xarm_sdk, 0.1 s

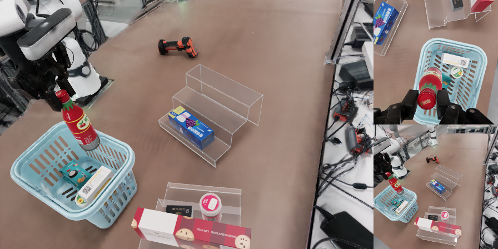R 405 -341 378, 3 0 -100, 11 -99 0, 27. Camera 883 -598 734, -36 57 -74, 90 41 -12
arm.set_servo_cartesian([404.8, -341.4, 377.8, 179.9, -2.0, 6.5])
arm.set_gripper_position(364)

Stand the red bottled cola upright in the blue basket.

arm.set_servo_cartesian([404.3, -341.6, 372.4, 180.1, -1.9, 6.5])
arm.set_gripper_position(0)
